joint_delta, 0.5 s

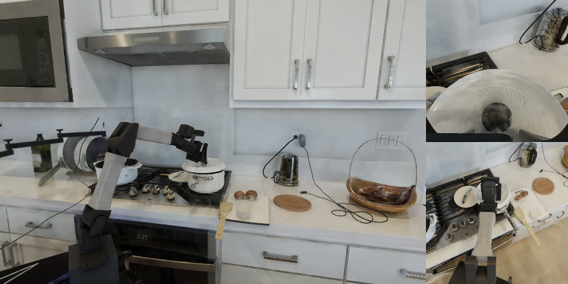R joints 18 114 99 -11 0 0, 548 184 190, 84 29 -45, 33 -95 0, 60. Camera -25 -814 497, 54 83 -17, 84 -54 1

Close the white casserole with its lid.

R499542551521501502501
